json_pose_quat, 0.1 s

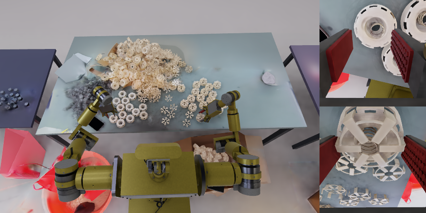R 466 -329 55, 2 42 -91, -100 5 0, 62. L 483 341 80, 1 1 -100, 26 -96 -1, 41. Camera -118 4 1367, 46 -2 -89, -3 -100 0
{"right": {"position": [0.466, -0.329, 0.055], "rotation": [0.154, -0.675, 0.706, 0.149], "gripper": 0.062}, "left": {"position": [0.483, 0.341, 0.080], "rotation": [0.005, -0.991, -0.133, -0.007], "gripper": 0.041}}

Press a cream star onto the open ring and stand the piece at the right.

{"right": {"position": [0.465, -0.330, 0.043], "rotation": [0.153, -0.674, 0.707, 0.149], "gripper": 0.021}, "left": {"position": [0.482, 0.341, 0.076], "rotation": [-0.002, -0.991, -0.131, -0.003], "gripper": 0.042}}
